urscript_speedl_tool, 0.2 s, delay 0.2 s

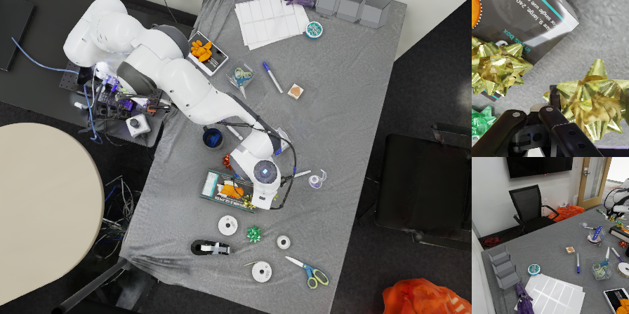R 127 1187 8, 13 98 -16, 89 -5 45, 52. Camera 1312, 0 99 12, 100 0 0

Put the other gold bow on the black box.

speedl(in_tool([0.080, -0.126, -0.006, 0.04, -0.02, 0.25]), a=5)
rq_move(220)
